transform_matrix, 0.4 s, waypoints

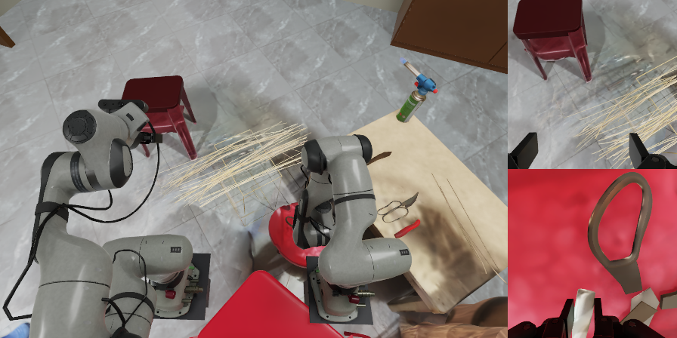R 244 -266 178, -1 0 -100, 98 -19 -1, 23. L 352 364 820, 50 1 -86, 0 -100 -1, 88. Camera -153 1 1594, 46 1 -89, 2 -100 0
right matrix: 0.186 0.983 -0.009 0.244 0.983 -0.186 -0.001 -0.266 -0.002 -0.008 -1.000 0.178; gripper: 0.023
left matrix: 0.865 0.000 0.502 0.352 -0.003 -1.000 0.006 0.364 0.502 -0.007 -0.865 0.820; gripper: 0.088

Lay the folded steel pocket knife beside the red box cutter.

right matrix: 0.184 0.983 -0.004 0.244 0.983 -0.184 0.003 -0.266 0.002 -0.005 -1.000 0.193; gripper: 0.000
